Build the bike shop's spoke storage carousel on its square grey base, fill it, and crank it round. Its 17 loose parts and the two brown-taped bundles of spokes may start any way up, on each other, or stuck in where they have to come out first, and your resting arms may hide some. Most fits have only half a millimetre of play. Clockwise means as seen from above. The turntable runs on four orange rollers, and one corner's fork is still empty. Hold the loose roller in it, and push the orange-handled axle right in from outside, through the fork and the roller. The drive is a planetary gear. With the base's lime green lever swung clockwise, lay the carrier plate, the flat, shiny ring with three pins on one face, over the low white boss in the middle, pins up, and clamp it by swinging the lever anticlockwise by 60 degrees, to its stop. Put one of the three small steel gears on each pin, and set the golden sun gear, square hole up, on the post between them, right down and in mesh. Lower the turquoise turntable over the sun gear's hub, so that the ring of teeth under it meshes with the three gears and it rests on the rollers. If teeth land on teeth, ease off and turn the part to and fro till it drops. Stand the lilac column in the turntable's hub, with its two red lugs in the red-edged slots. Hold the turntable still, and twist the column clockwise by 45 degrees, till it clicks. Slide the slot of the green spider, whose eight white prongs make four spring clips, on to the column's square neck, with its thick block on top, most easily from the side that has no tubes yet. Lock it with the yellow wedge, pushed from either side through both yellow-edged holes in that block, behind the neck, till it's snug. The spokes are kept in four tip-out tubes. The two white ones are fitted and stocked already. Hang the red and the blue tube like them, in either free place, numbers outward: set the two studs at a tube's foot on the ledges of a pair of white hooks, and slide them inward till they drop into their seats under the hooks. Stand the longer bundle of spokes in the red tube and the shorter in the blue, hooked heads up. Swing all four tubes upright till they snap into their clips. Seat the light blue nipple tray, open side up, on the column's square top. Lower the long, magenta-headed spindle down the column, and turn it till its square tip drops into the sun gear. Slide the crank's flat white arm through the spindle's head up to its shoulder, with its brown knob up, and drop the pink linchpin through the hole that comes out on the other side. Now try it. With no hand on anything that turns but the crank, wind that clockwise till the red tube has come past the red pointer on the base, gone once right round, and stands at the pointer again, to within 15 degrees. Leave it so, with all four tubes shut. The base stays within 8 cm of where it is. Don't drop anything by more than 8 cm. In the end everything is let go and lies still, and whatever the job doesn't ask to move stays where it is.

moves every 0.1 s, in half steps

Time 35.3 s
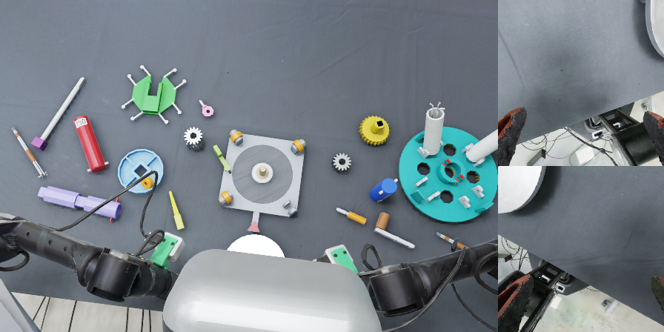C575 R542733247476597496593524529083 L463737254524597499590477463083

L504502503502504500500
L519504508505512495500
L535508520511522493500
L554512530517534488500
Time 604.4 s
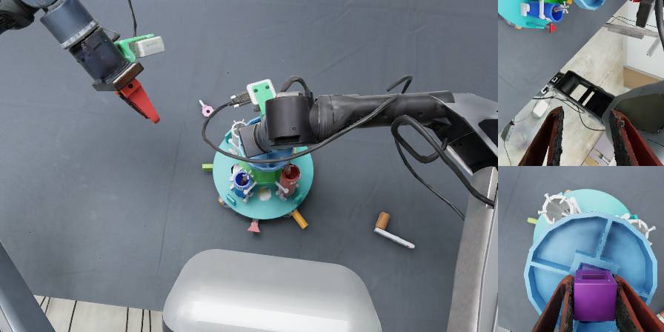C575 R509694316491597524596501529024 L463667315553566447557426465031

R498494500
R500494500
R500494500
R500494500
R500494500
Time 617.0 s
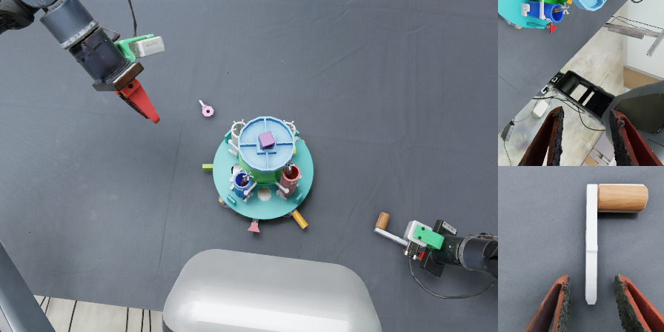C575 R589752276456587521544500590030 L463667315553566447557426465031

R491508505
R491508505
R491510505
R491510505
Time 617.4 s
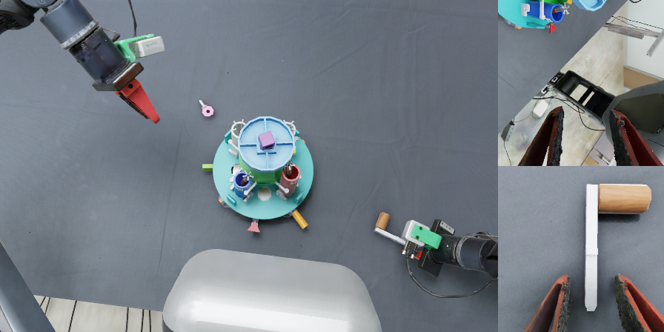C575 R589753276456587521544500590030 L463667315553566447557426465031

R491510505
R489508505
R489508505
R491506505
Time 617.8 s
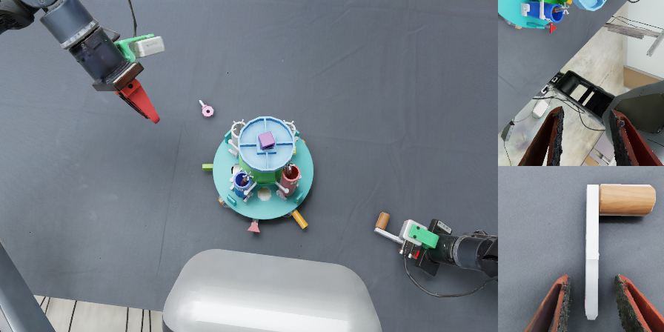C575 R588754276456587521543500590030 L463667315553566447557426465031

R492504503
R494502503
R494500503
R494500503
R494500503
R494500503
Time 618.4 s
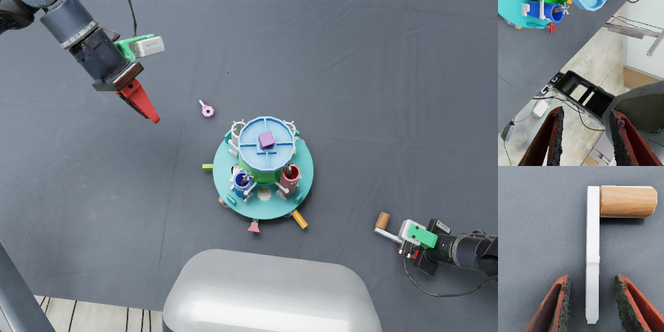C575 R587755276456587521543500590030 L463667315553566447557426465031

hold
hold
hold
hold
hold
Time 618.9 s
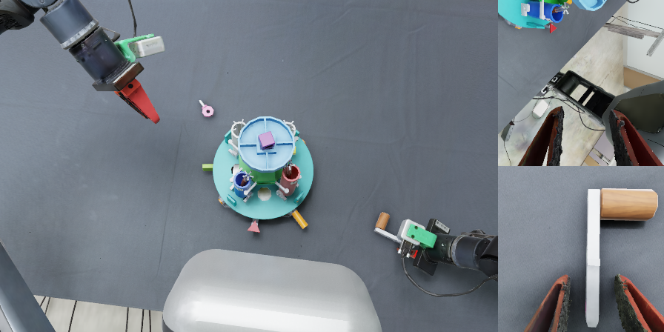C575 R587755277456587521543500590030 L463667315553566447557426465031

R500500500500500498470
R502500500500500498470
R500500500500500500484
R500500500500500500493
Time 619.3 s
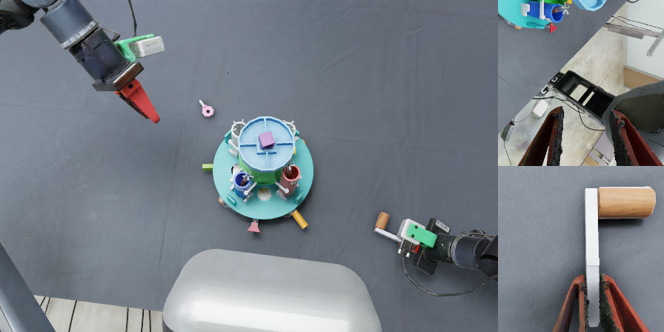C575 R587755277456587522544499590008 L463667315553566447557426465031

R500500500500500500493
R500500500500500500493
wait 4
R500494500 L512498501500498502500
R500488500 L524498499498496504500
R500484498 L532494498499496506500
R502480500 L534494496497496508500
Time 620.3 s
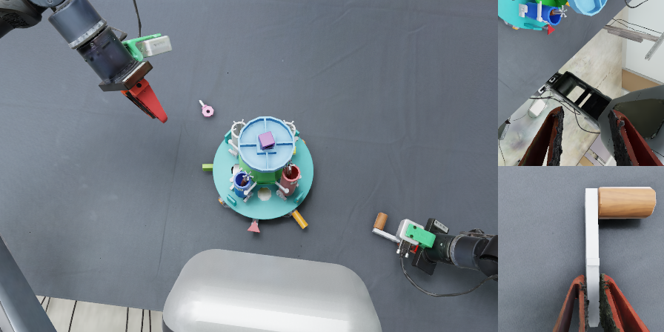C575 R586753277456587521543500590008 L466666315552567447561427468031

R506480499 L534494496499496508500
R508480501 L534494498499498506500
R506480501 L534494496499498506500
R506484501 L528496499499496506500
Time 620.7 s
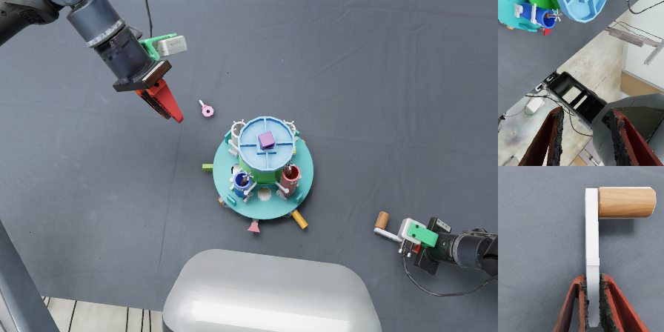C575 R586750277456587521543500590008 L472665315551568447565430471031

R500482504502498500493 L526496499499496506500
R495480505502496502493 L528496499499496506500
R491478507504494503493 L534494498499496506500
R491478509504494503493 L534494496499496508500
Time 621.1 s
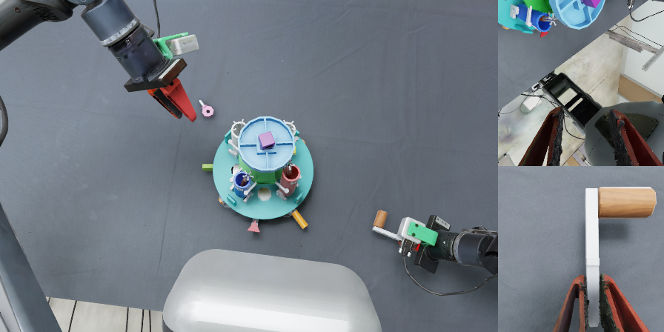C575 R584747277454586521539499592008 L477664314549570448570432476031

R491478509504496503493 L534494496499496508500
R489476509504496503493 L534494496499498506500
R489476507504494503493 L534494498499496506500
R491480507504496503493 L528496499499496506500
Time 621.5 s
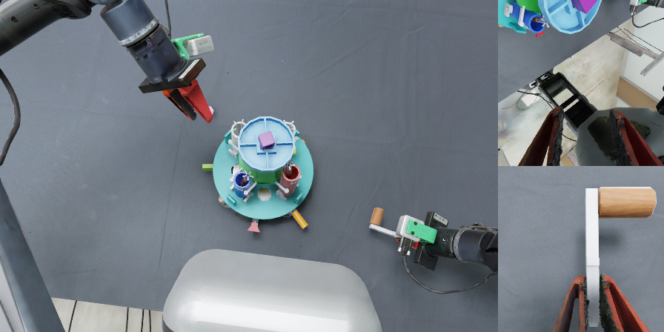C575 R582744279451585521536497593008 L483663314547571448573436479031

R491482509504496503493 L526496499499496506500
R487482510505494505493 L528496501499496506500
R483480510505492505493 L532494502499496506500
R483480512505494505493 L534492502499494506500
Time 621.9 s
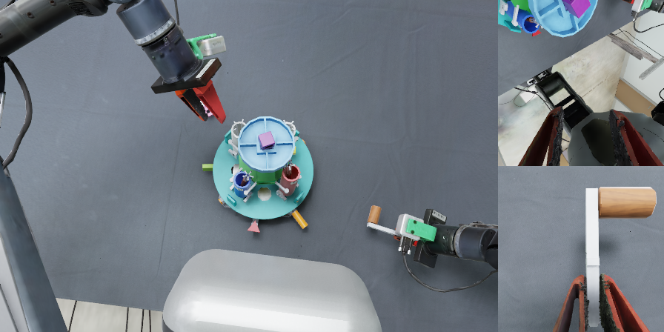C575 R580741280448583521532496595008 L488663313546572448577439482031

R481480512507494505493 L534494500499494506500
R479480513507492505493 L532494500499494508500
R479480511505492505493 L532494500499496508500
R483484510505494505493 L528494501501496506500
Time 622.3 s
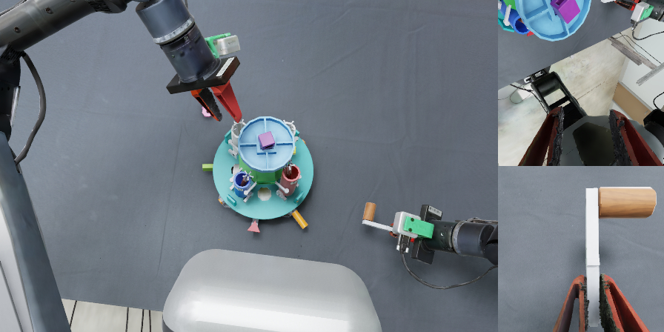C575 R577738281444580521527494596008 L494662313544574448581443486031

R481482510505492505493 L524496499500496504500
R479478513507492507493 L522498499498496504500
R476476515507492507493 L522500499
R478476515507492507493 L524500499498498504500
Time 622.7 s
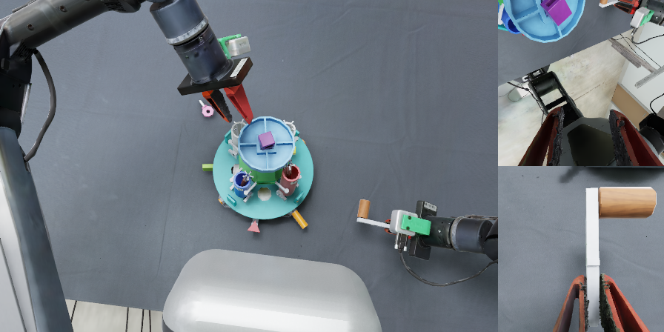C575 R573735283440577520522491597008 L498661312542574448583445489031

R476476515507490507493 L524500499498496504500
R476476515507490507493 L524500499498496504500
R476478517507490507493 L516500500
R478478517507492507493 L508502501
